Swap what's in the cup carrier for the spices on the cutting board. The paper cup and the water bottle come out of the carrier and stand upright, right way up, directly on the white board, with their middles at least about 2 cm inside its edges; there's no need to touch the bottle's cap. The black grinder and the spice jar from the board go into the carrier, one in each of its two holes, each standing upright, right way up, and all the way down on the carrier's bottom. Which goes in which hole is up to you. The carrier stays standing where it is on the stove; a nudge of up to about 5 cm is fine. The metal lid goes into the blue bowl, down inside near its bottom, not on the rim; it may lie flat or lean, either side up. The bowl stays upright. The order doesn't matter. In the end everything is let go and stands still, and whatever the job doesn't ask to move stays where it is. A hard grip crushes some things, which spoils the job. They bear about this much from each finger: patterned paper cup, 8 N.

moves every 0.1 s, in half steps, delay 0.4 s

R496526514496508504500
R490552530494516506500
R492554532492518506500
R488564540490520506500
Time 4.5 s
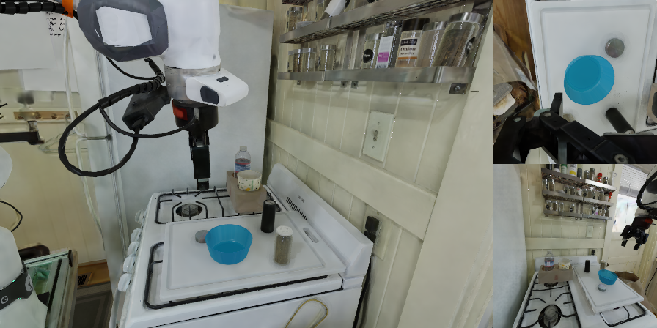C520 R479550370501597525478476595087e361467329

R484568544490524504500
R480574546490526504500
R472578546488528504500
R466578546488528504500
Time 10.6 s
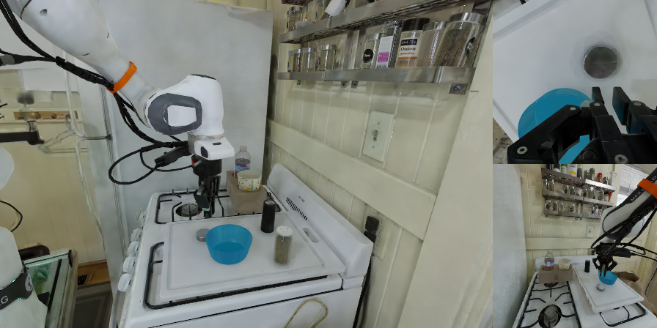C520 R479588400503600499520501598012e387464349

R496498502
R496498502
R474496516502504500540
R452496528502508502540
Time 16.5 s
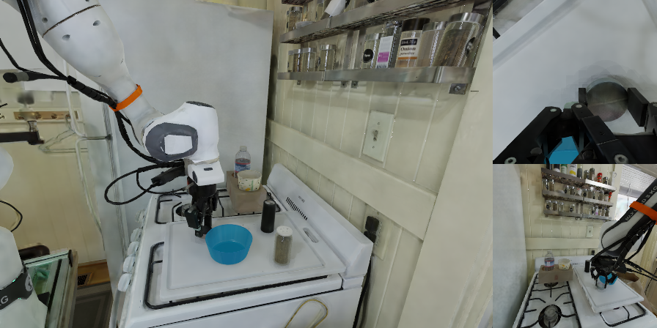C520 R474603403501600501534499594044e394465352

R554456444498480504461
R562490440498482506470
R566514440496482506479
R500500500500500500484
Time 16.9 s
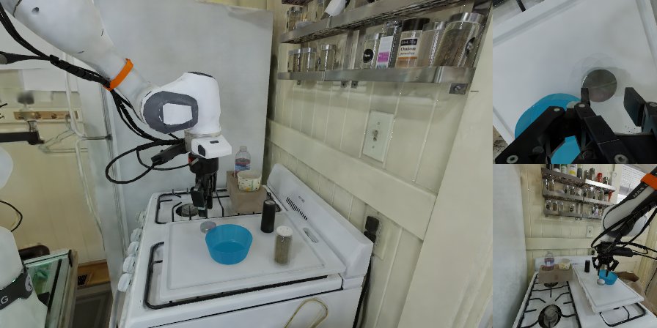C520 R476587401502600501517499599035e385464348

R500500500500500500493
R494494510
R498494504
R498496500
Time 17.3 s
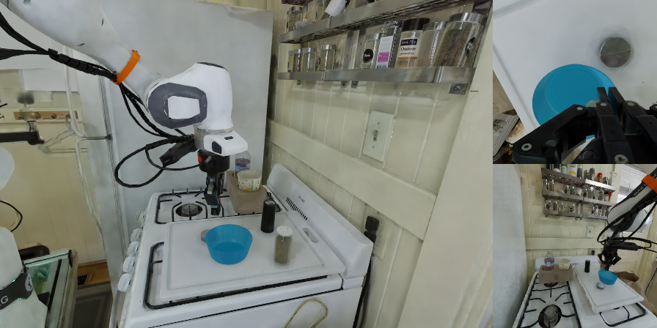C520 R484584393502600502508498600003e385464346

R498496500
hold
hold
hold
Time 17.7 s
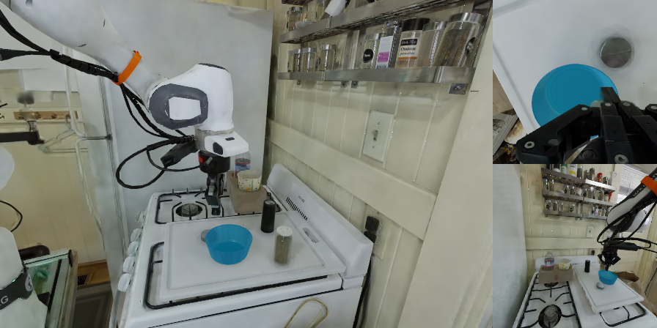C520 R483584393502600502507498600000e386464346

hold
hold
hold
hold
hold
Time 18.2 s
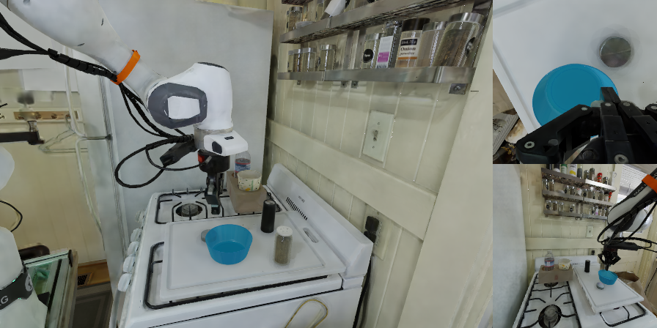C520 R483584393503600502508498600000e385464346

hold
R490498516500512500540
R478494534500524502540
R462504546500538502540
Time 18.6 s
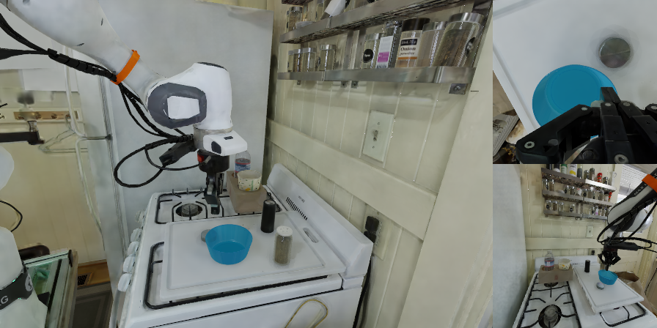C520 R483584393503600502508498600000e385464346

R452514552498546504540
R454532534498550504540
R464546516498552504540
R482556504500552502531
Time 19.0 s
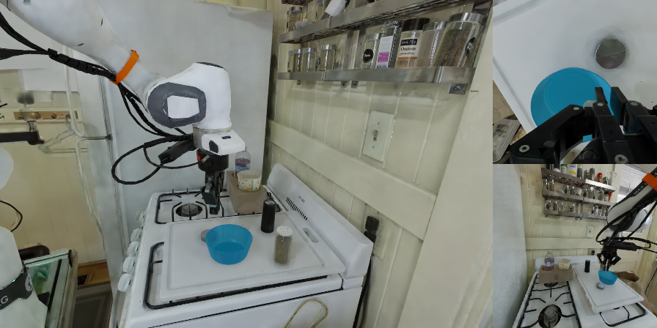C520 R482583396503600502516497599015e385464346

R498562500500554502523
R512562506500550502514
R522556512500544502506
R526546512498536502500
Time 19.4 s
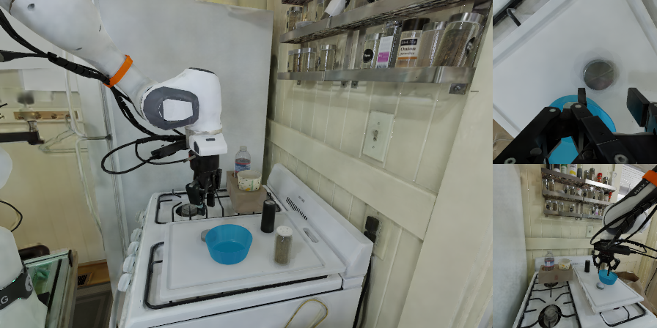C520 R475587401501600501540499591049e385464347

R524540510498522502500
R522534508498512502500
R520530506
R518528506
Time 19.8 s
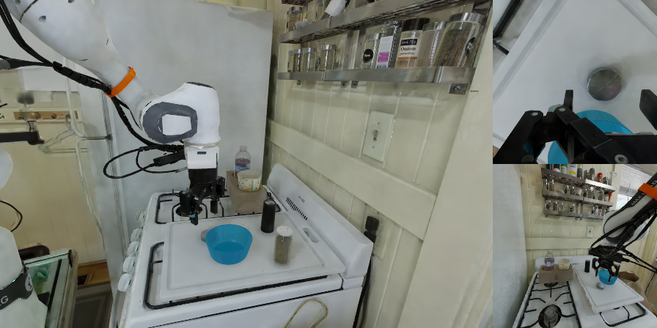C520 R475595401501600501562498578068e388464349

R518526506
R518526506
R516524504
R516518504
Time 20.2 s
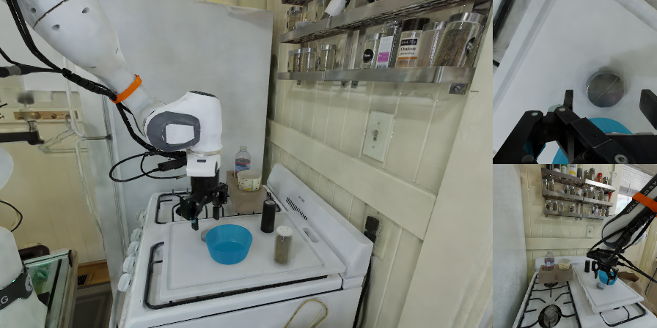C520 R476599401500600501568499573068e392465351

R516512504
R516508504
R516508504
R516508504
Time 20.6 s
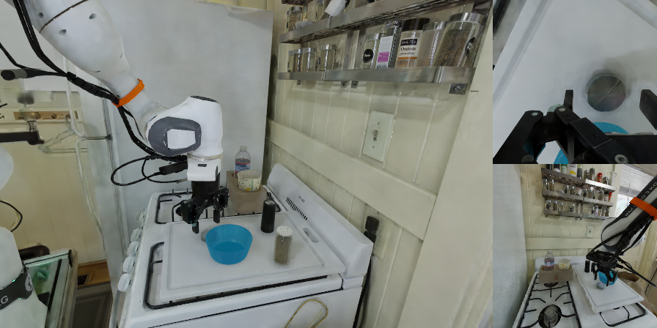C520 R476602402500600501569499573068e395465352

R512508504
R510506504
R506504502
hold
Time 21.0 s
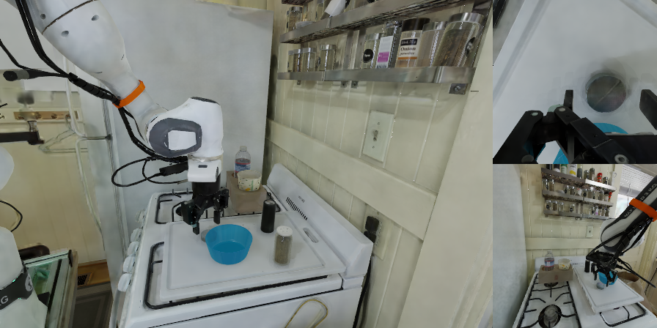C520 R476602402500600501568499573068e395465352

hold
R498498498
R496496498
R496496498
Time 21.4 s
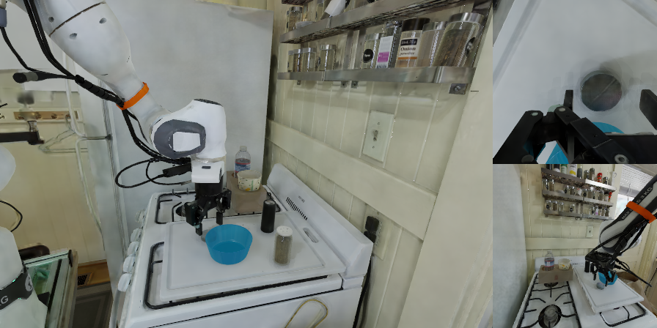C520 R478603402500600500568500573068e398466353

R496496498
R496496498
R496496498
R496496498
R496496498
R496498498
R496498498
R496500498
R496500498
R496502498
hold
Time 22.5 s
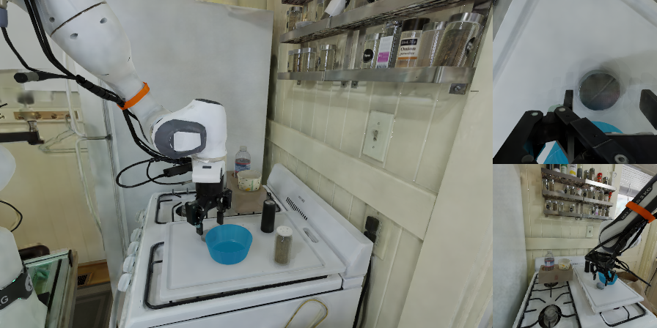C520 R478603402500600501568499573068e398466353

hold
hold
hold
hold
R500504500
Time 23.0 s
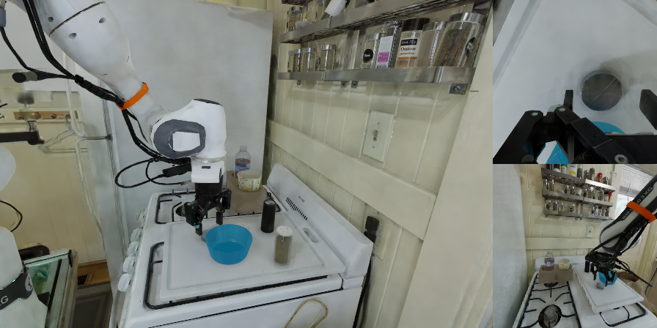C520 R478603402500600500568500573068e397466353

R500510500
R500514498
R502518498
R504522500
R506522500
R508526502
R510530502
R510526502
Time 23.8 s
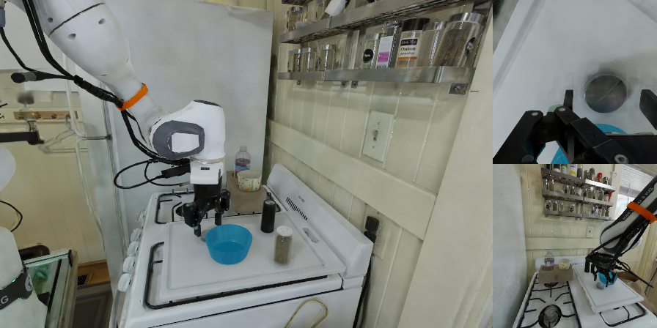C520 R477604401500600500568500573068e397466353

R510526502
R510524502
R510524502
R510524502
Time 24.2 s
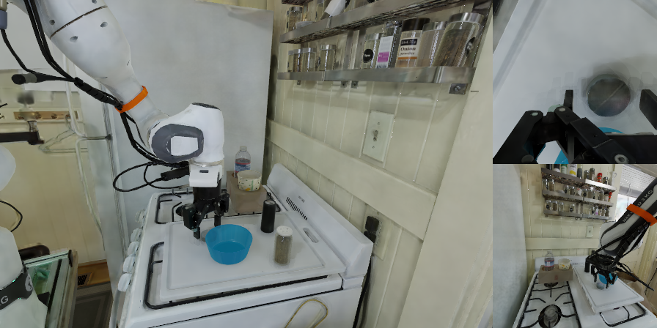C520 R477606401500600500568500573068e398466353

R510522502
R510522502
R512522502
R512522502
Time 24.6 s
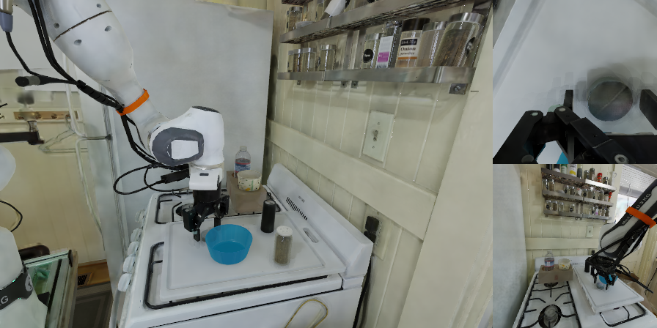C520 R476608401500600500568500573068e400466354

R510524502
R510524500
R510524500
R510524500
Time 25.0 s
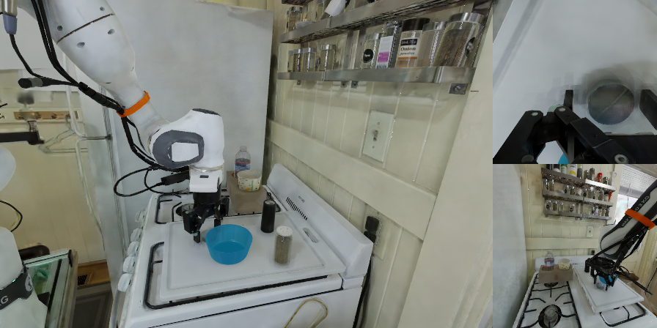C520 R476609401500600500568500573068e401467354

R510524500
R510522500
R510522500
R510522500
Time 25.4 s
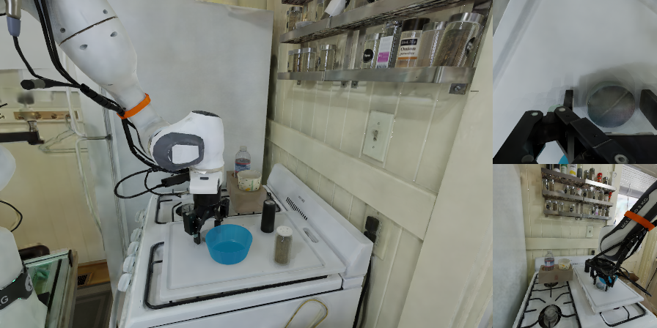C520 R477610402500600500568500573068e402467354

R510522500
R500500500
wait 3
R504496500
R508492498500498502500
R510490498
R512490498
R512490498
R510490500
R508490500500496502460
R506492500500496502460
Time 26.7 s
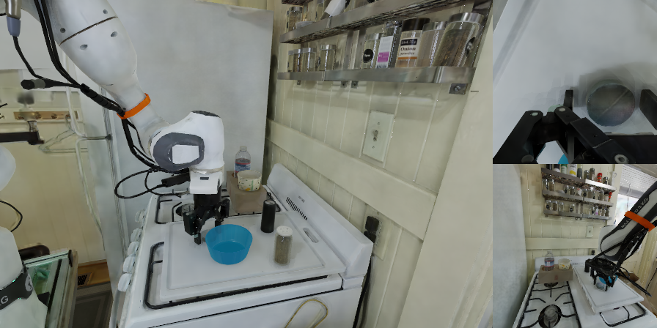C520 R477610401500600500568500573068e402467354

R506492500500496502460
R504490498500496502460
R502492498500496504460
R500494498500498504460
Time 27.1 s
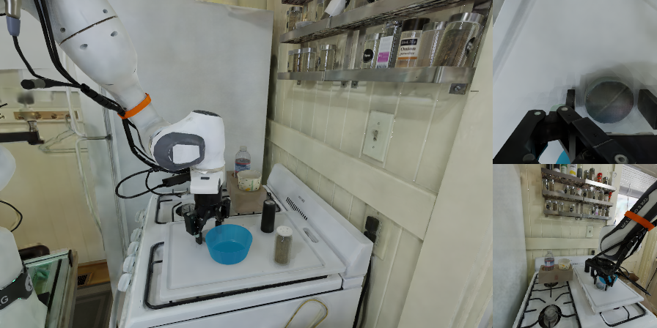C520 R478609401501600500569499573060e402467354

R500494498500498504460
R500494498500498504460
R500494498
R500494498
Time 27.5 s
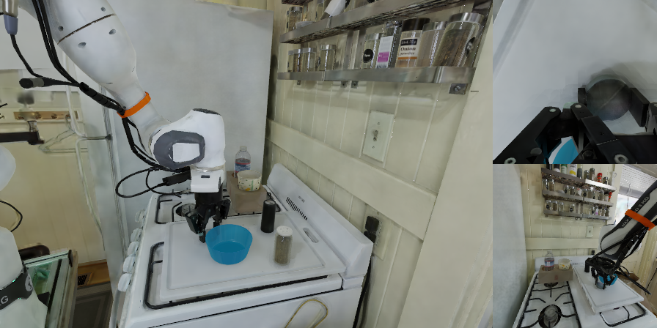C520 R478609401501600500568499573045e401467354

R500494500
R500494500
R500496500
hold
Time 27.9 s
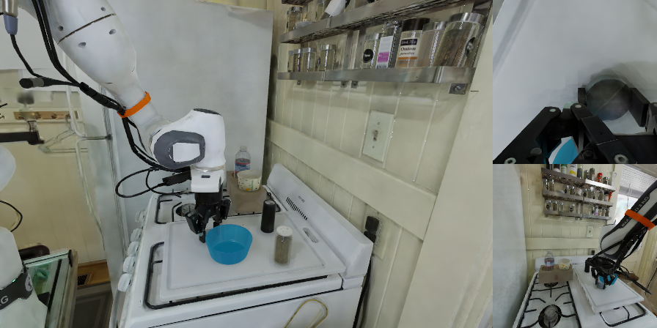C520 R478609401501600500568499573045e401467354

hold
hold
R492478508
R482456518
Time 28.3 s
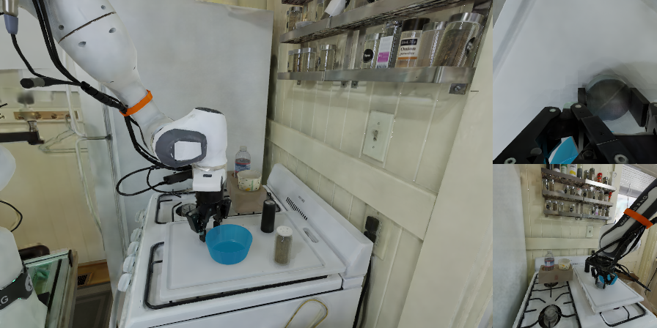C520 R478608401500600500567500574045e401467354

R476434526500488498490
R470418534500474498490
R484406520500464498490
R500398504500458498490
R526414478500462498490
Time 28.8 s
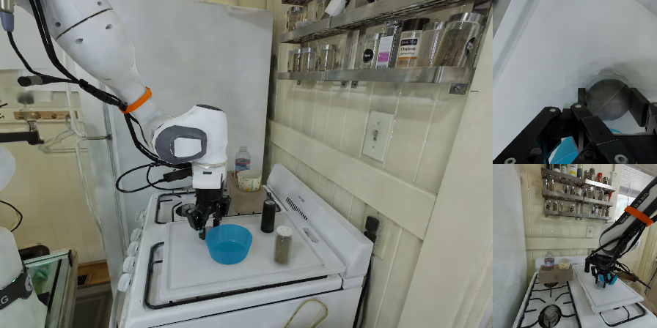C520 R478605402499600500567501574045e399466353

R546432458500468498490
R556452446500472500490
R562484436500474500490
R563510432500476500490
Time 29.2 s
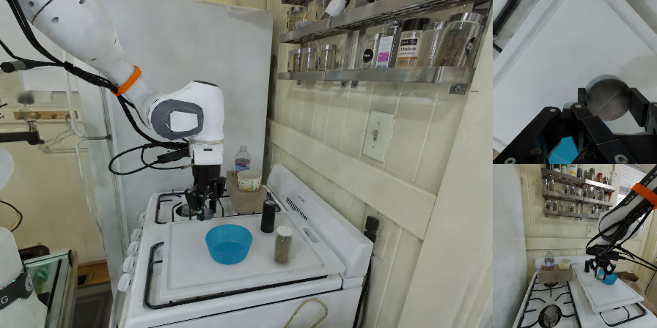C520 R476591404500600500553500585045e390464350

R561526432498476500490
R556554444498472502490
R552574456498470500490
R544572474498474498490
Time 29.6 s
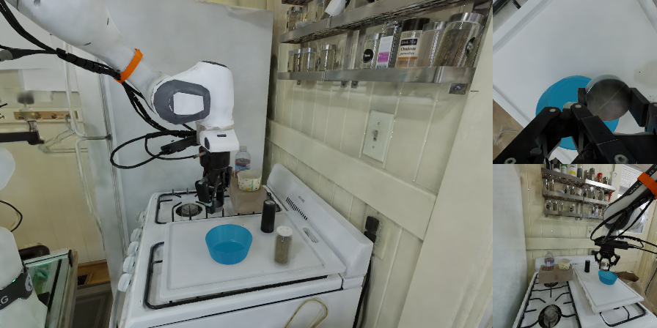C520 R483583396500600501540499592045e387464347

R534576488498484496490
R528570498498490494490
R522564502498496494490
R518558502498496494490
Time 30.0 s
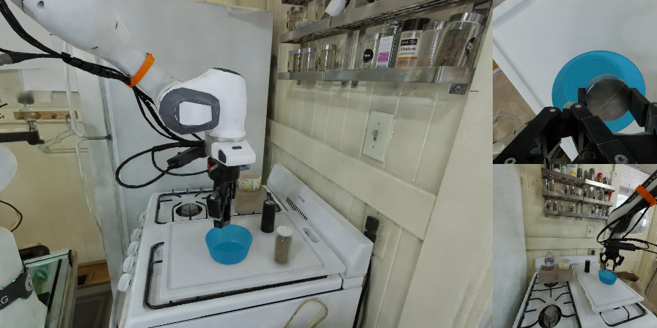C520 R489588386498600501527499596045e392464347

R516548500496498494490
R514542500496498494490
R514538498498498494490
R514536500498498492490
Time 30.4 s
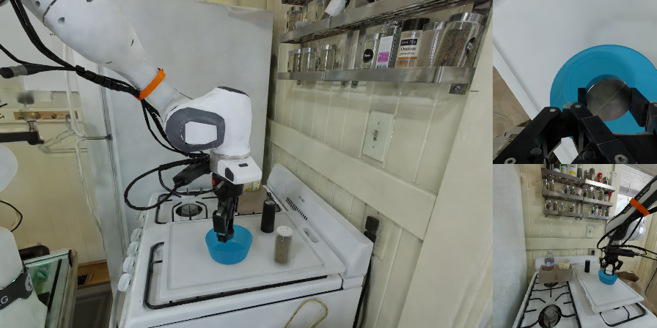C520 R491596385497600501523499597045e398465349

R512536500498498492490
R510538498498498494490
R510538498498498494490
R510532498498498494490
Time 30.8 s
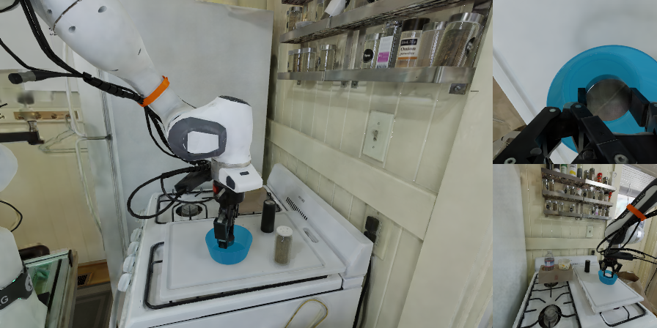C520 R491600386497600501522500597045e402466350

R510526498498498494490
R510520498498498492490
R512516498498498492490
R510516498498498492490
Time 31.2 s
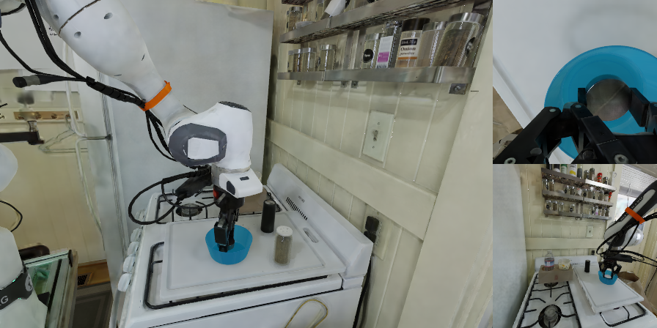C520 R491603386497600501522499597045e404467351

R510516498498498494490
R506514498
R504510500
R504506500
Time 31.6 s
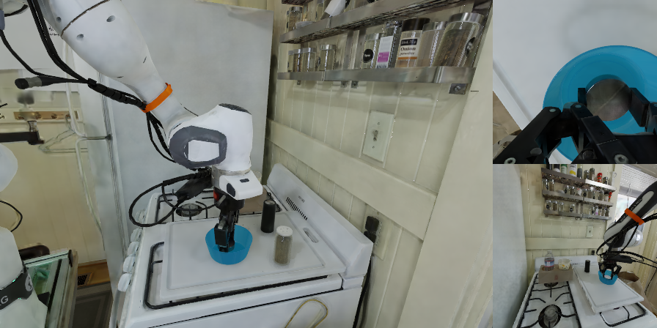C520 R491604386497600501522499597045e404467351

hold
hold
hold
hold
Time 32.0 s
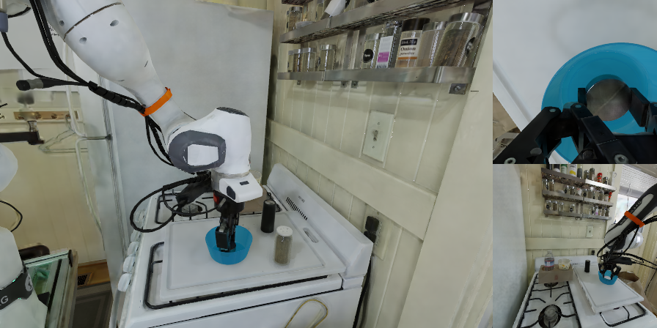C520 R492606385499600501520499598045e405467351

R500498500500502500514
R500498500500500500511
R500498500500500500511
R500498500500500500505
